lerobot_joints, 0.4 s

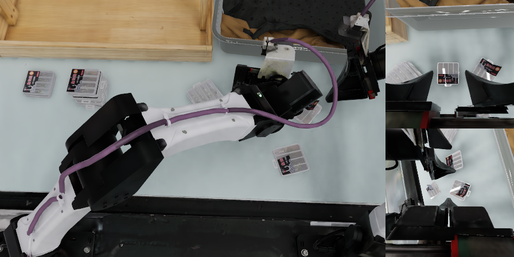R joints -17 119 88 -83 -50 -87, 318 -290 96, -4 81 -58, 84 -29 -45, 0. L joints -62 137 105 -22 -38 -40, 343 -149 43, 76 -13 -63, -15 -99 1, 87. Camera 0 -1 708, 36 1 -93, 1 -100 -1
{"right_j1.pos": -17.2, "right_j2.pos": 119.3, "right_j3.pos": 87.7, "right_j4.pos": -83.5, "right_j5.pos": -50.0, "right_j6.pos": -87.1, "right_grip.pos": 0, "left_j1.pos": -62.0, "left_j2.pos": 136.8, "left_j3.pos": 105.2, "left_j4.pos": -22.0, "left_j5.pos": -37.6, "left_j6.pos": -40.2, "left_grip.pos": 99}

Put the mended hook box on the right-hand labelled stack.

{"right_j1.pos": -17.0, "right_j2.pos": 121.2, "right_j3.pos": 87.2, "right_j4.pos": -80.8, "right_j5.pos": -50.0, "right_j6.pos": -86.9, "right_grip.pos": 0, "left_j1.pos": -61.6, "left_j2.pos": 138.2, "left_j3.pos": 103.2, "left_j4.pos": -19.6, "left_j5.pos": -36.6, "left_j6.pos": -39.8, "left_grip.pos": 100}
